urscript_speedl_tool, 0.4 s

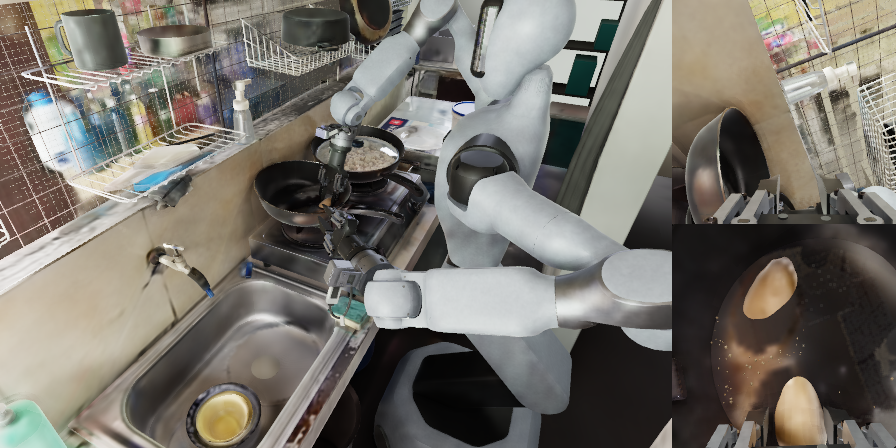R -27 691 1106, -22 95 -24, -73 0 68, 41. L -27 511 781, -42 -1 91, 32 -94 14, 30. Camera 998, 0 57 82, 100 0 0

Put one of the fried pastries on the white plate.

speedl(in_tool([0.005, -0.003, -0.018, 0.00, 0.00, 0.00]), a=5) # right
rq_move(144) # right
speedl(in_tool([0.000, 0.000, 0.000, 0.00, 0.00, 0.00]), a=5) # left
rq_move(167) # left
